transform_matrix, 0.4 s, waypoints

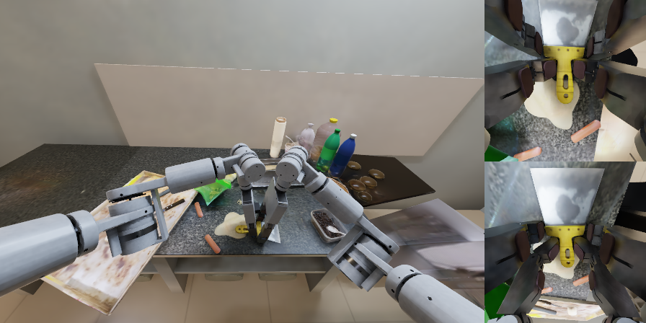R 510 -114 19, 0 18 -98, -100 7 2, 101. L 509 -80 18, 0 -17 -99, -100 0 0, 25. Base. Camera 61 1 760, 80 -2 -60, 0 -100 4
right matrix: -0.076 -0.997 -0.005 0.510 -0.981 0.074 0.178 -0.114 -0.177 0.018 -0.984 0.019; gripper: 0.101
left matrix: 0.000 -1.000 -0.004 0.509 -0.985 0.001 -0.172 -0.080 0.172 0.004 -0.985 0.018; gripper: 0.025
base: 0.000 0.000 0.000

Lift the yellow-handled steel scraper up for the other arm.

right matrix: -0.072 -0.997 -0.007 0.511 -0.982 0.069 0.178 -0.114 -0.177 0.020 -0.984 0.017
left matrix: 0.000 -1.000 -0.003 0.509 -0.985 0.001 -0.174 -0.081 0.174 0.003 -0.985 0.022
